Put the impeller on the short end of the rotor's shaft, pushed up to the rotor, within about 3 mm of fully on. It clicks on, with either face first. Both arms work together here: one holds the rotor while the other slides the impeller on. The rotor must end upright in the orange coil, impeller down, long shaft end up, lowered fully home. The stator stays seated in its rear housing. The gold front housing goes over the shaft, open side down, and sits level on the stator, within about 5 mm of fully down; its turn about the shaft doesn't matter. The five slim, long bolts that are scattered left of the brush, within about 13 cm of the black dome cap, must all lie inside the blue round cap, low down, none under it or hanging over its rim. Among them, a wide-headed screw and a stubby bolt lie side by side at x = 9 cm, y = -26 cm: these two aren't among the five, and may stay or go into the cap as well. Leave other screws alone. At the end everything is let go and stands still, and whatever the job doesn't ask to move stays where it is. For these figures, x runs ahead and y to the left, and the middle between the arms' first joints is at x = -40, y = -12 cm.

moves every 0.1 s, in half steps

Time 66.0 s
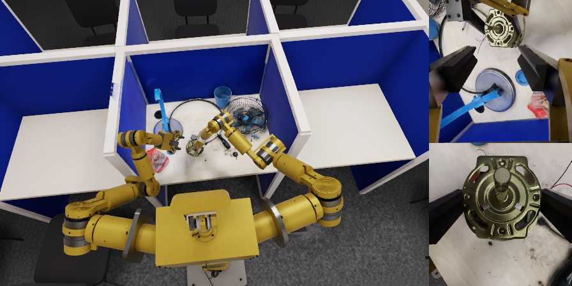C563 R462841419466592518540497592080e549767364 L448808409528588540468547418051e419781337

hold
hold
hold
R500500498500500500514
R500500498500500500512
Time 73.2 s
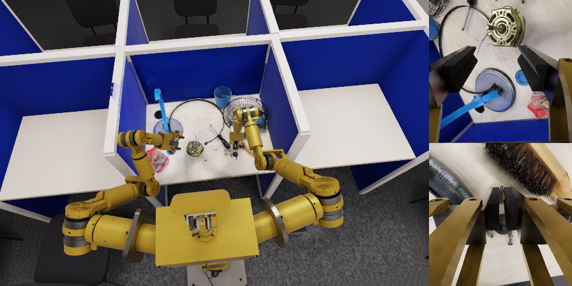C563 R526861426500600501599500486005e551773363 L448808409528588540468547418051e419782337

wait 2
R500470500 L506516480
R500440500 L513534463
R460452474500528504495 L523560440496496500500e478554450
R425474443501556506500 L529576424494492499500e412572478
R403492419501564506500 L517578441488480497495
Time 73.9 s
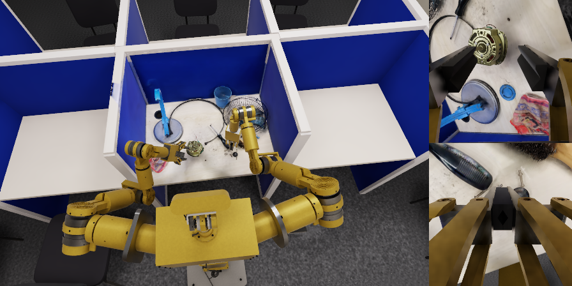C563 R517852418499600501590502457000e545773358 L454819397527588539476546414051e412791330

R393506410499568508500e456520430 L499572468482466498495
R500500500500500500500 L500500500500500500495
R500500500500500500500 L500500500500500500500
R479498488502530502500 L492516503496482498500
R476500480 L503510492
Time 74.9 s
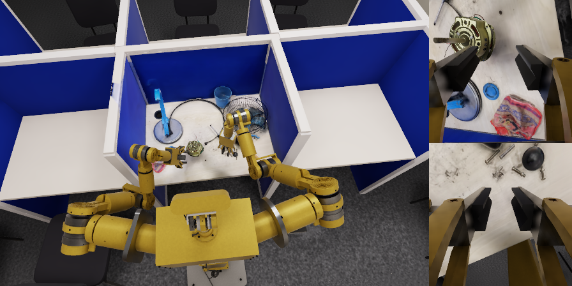C563 R511847410497600501593503464033e545776355 L453825395524590538487541410046e412794326

R548456520506442495540
R545458518505442494533
R535464513504452496538
R529472513504466496524
R515486507502482498512
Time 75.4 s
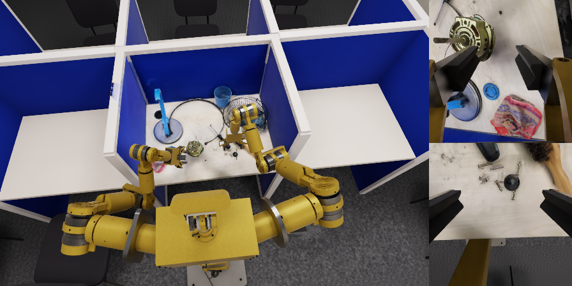C563 R521838413499600503600500508089e554776362 L453825395524590538487541410046e412794326

R506496505e511498511
hold
hold
hold
hold
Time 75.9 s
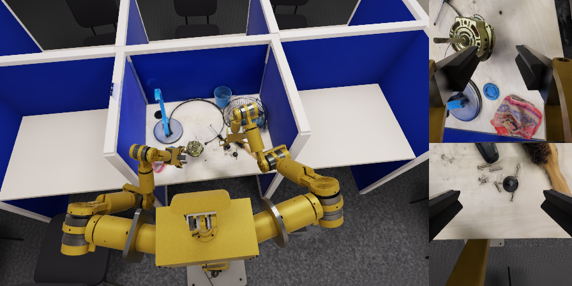C563 R521838413499600503600500509089e555777363 L453825395524590538487541410046e412794326

R514524503498512500465
R527548508496522500465
R534558505494522499460
R536560505494522499460
R522536502496514500474
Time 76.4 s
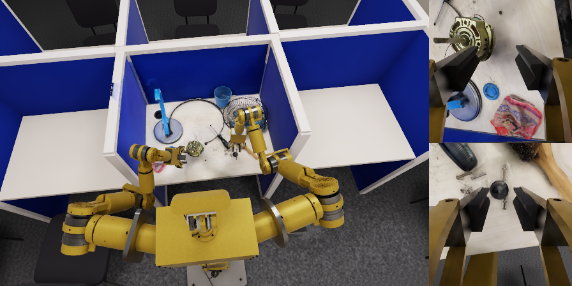C563 R527849415500600500600500492024e558780362 L453825395524590538487541410046e412794326

R506510497498504500490
hold
hold
R500504524
R502510546
R501522534
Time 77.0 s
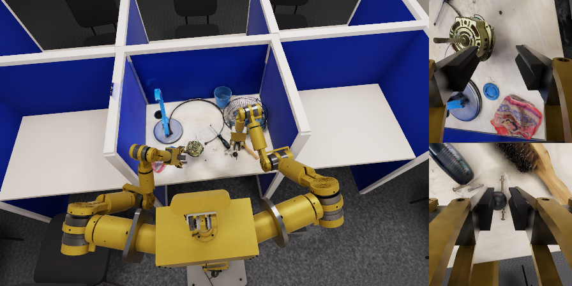C563 R528852420500600500600500490018e558778364 L453825395524590538487541410046e412794326

R501532514
R502538502
R502540498
R502530496
R502518496
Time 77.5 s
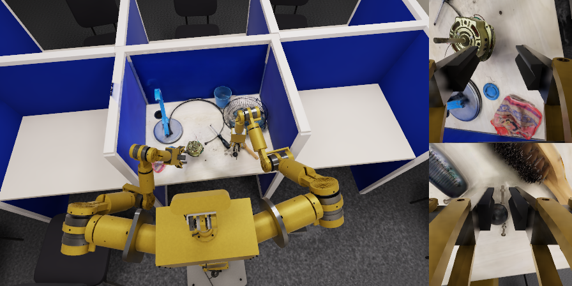C563 R528860422500600500600500490018e559779364 L453825395524590538487541410046e412794326

R500508498500500500481
R500502500500500500481
R500500500500500500492
R500500500500500500495
R500500500500500500495
R500500500500500500495
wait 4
R500472500 L503496492496494500495
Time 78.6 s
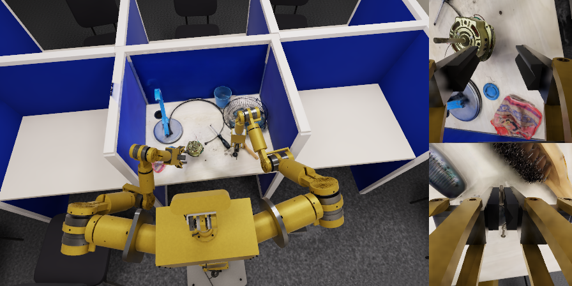C563 R528860421500600500600500490006e558779363 L453825394523590537487541410045e412794326

R500442498 L505492486492488497495
R460452478502530502495 L509508491487476493492e501492512
R422474453502558504495 L508528497481464490492e497496512
R398492429499566506495 L504538500479464492492
R390504422499572508495 L508540497477462490492
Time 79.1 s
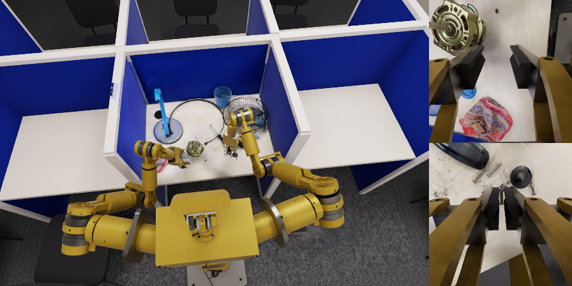C563 R513852411498600502584503447006e548778356 L455830393520593529517526405031e415792327

R387508420499570508495 L511540493477460488492e506496501
R391510420499568508495e453500440 L511540493477460488493e495498508
R411506434497554508495e475502460 L504538498479464492500
R440506453500538504495 L506536497479464492500
R466502473500518502495 L508528495483472492500e493500509
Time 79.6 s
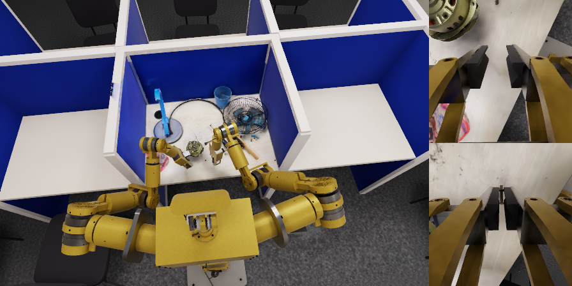C563 R492854397494600504545506411006e537778342 L458840391521596517552503415023e418791326

R487500487e511504511 L506520495489480493500e477506516
Re518506520 L494512503496490498500
R507500507 L496504502
hold
hold
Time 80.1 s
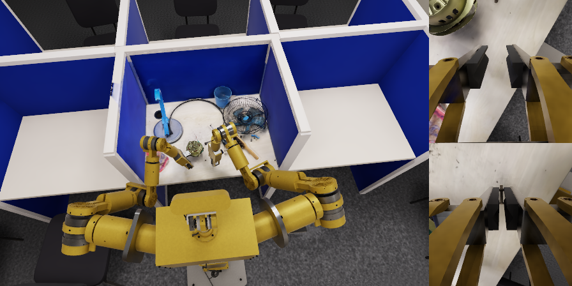C563 R491854396493600504545506411006e539779343 L458842391522596515558499419023e415791328

hold
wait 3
R500518502
R502536502500502498495
R502530500 Le477502516
R500522500e526512520 Le470504521
